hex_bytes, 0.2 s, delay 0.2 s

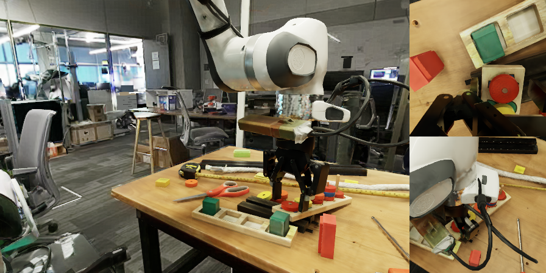R 165 249 483, -7 99 -8, -53 3 85, 60. Camera 298, -1 22 98, 100 3 0

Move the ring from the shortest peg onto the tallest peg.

80080080080080080045A
